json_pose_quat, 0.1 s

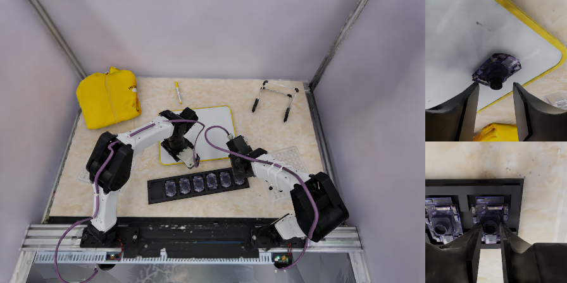R 237 -172 31, 32 6 -95, 17 -99 0, 22. L 356 103 41, 3 4 -100, -70 71 1, 39. Camera -82 -48 931, 46 -2 -89, 0 -100 2
{"right": {"position": [0.237, -0.172, 0.031], "rotation": [0.015, -0.983, -0.082, -0.163], "gripper": 0.022}, "left": {"position": [0.356, 0.103, 0.041], "rotation": [0.020, -0.380, 0.925, 0.014], "gripper": 0.039}}

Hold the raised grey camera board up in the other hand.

{"right": {"position": [0.244, -0.168, 0.066], "rotation": [0.043, -0.971, -0.077, -0.222], "gripper": 0.000}, "left": {"position": [0.360, 0.101, 0.072], "rotation": [0.042, -0.384, 0.922, -0.019], "gripper": 0.040}}
